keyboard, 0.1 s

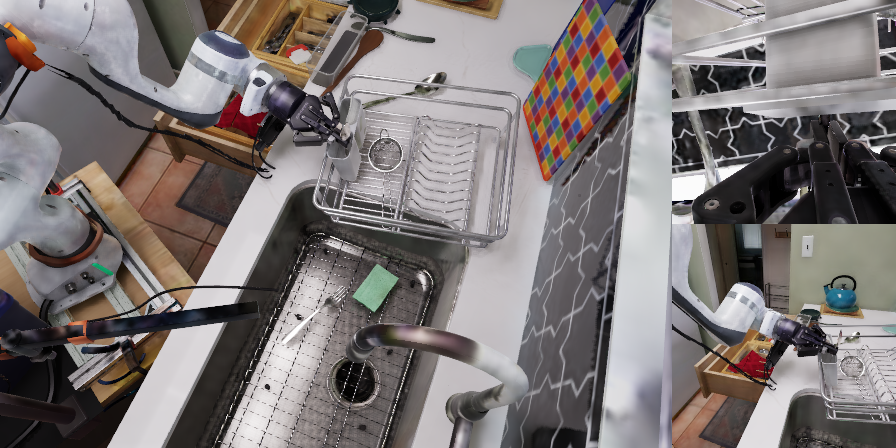R 15 748 568, 82 18 -54, 57 -24 78, 7. Camera 1135, 0 89 45, 100 0 0

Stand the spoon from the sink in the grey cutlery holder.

> z15
